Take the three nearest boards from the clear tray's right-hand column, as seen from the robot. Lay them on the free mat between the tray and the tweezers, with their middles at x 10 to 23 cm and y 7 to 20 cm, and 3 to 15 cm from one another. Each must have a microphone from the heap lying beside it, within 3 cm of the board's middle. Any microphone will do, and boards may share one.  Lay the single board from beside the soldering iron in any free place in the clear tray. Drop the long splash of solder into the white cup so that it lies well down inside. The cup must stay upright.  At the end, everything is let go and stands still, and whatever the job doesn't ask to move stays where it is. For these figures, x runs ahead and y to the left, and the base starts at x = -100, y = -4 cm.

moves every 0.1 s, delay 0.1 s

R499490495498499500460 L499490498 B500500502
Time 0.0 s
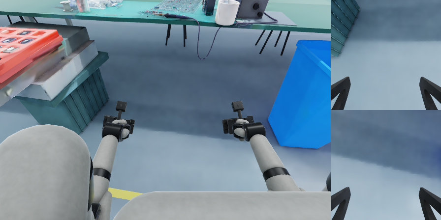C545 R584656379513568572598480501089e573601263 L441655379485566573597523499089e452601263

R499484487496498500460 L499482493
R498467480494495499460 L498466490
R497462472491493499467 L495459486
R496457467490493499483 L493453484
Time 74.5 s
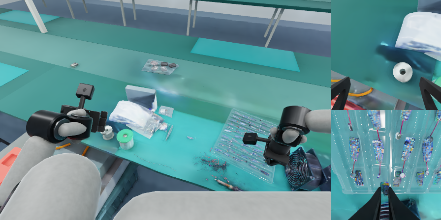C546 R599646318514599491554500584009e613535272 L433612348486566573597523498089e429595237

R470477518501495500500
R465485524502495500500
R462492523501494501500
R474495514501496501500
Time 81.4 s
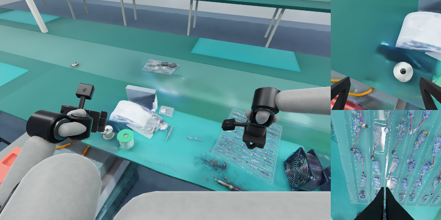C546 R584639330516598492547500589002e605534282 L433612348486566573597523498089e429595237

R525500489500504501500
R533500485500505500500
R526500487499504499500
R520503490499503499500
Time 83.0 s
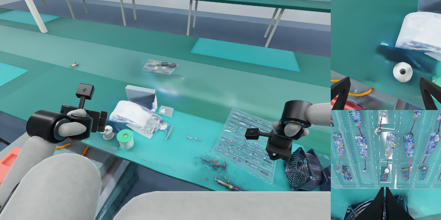C546 R603645322514598490554500584002e611533274 L433612348486566573597523498089e429595237

hold
R499499502
R500499502
R500499502
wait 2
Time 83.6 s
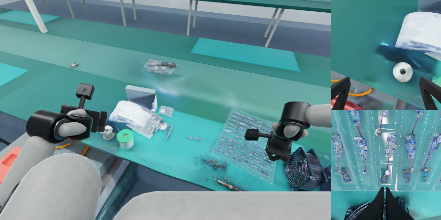C546 R603646322514598490554501584002e611534274 L433612348486566573597523498089e429595237

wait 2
R501503499500501499496
R502506498
R501509498
R501510497
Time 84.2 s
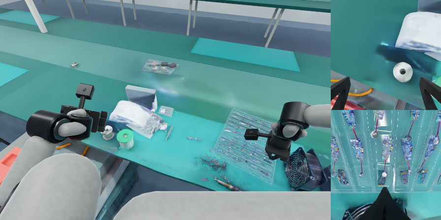C546 R603647323515598491554499584000e611534275 L433612348486566573597523498089e429595237

R499507497
R497505497
R497506498
R498507498
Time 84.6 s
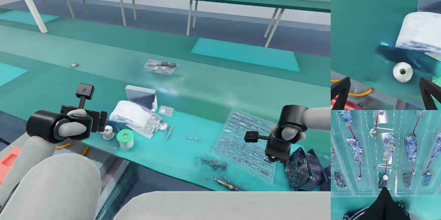C546 R603649322516598491554499584000e611536275 L433612348486566573597523498089e429595237

R498505499
R500502500
hold
R500501500
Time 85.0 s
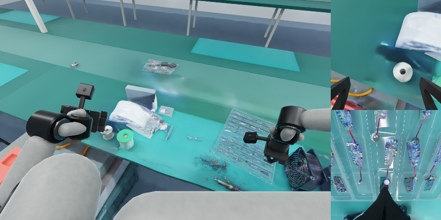C546 R603650322515598491554500584000e611537276 L433612348486566573597523498089e429595237

R500499499
R500497499
R500494499
R499493498
R500494498
R499497497
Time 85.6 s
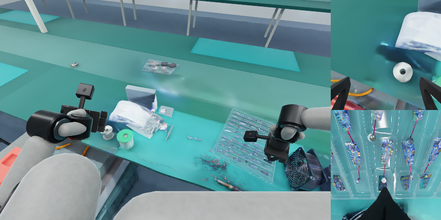C546 R603648324515598492554499584000e611536276 L433612348486566573597523498089e429595237

R500500495
R500500496
R500500496
R500500495
R500500496
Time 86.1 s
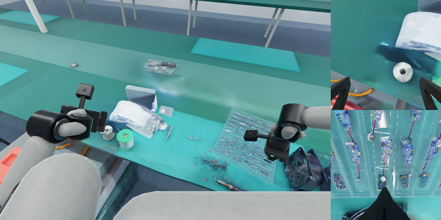C546 R603648323515598491554499584000e611536275 L433612348486566573597523498089e429595237

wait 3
R499503500
R499505501500499501500
R499505501500499501515
R499503501500500501515
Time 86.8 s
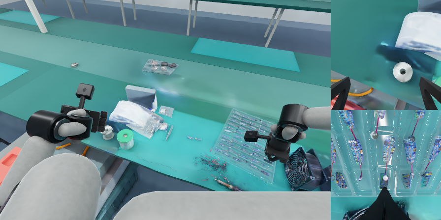C546 R603648323515599491554500584001e611535275 L433612348486566573597523498089e429595237

R501505500500500500514
R500507500
R499508500
R498508501
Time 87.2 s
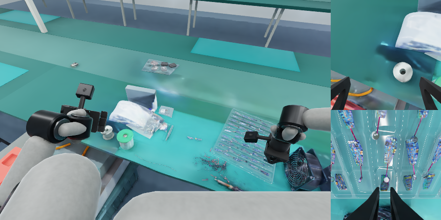C546 R603649322514599490554500584014e611536275 L433612348486566573597523498089e429595237

R498506501
R498505501
R499504502500500500493
R499503502500500500493
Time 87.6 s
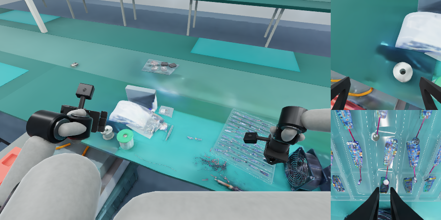C546 R603650322514598490554501584011e611537276 L433612348486566573597523498089e429595237

R500502503
R501501504
R504497503
R500500500
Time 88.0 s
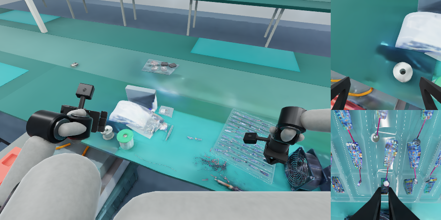C546 R603651322514598490554501584009e611537276 L433612348486566573597523498089e429595237

R500500500
hold
R502500501
hold
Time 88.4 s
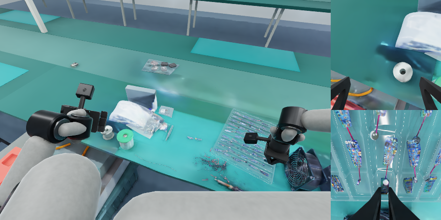C546 R603650322514598490554501584009e611536275 L433612348486566573597523498089e429595237

R500493501
R500485501
R493476506500499500500
R485471510500497500500
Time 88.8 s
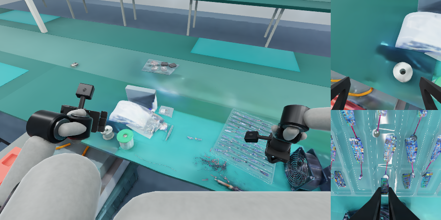C546 R603647322514598490553501585009e611535275 L433612348486566573597523498089e429595237

R474478515500496500500
R468487518500496500500
R463493519500495500500
R462495519500495501500
